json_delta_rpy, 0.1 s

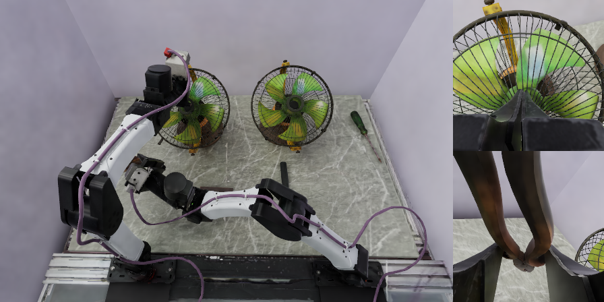R 261 326 200, 52 83 18, 67 -53 51, 45. L 482 181 282, 91 -23 -34, -24 -97 1, 0. Camera -162 24 872, 57 4 -82, 2 -100 -3

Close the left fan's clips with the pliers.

{"right": {"position": {"x": 2.9, "y": -0.4, "z": 3.1}, "rotation": {"roll": -2.0, "pitch": -2.2, "yaw": 0.4}, "grip": 0.00}, "left": {"position": {"x": -0.2, "y": 0.0, "z": 0.4}}}
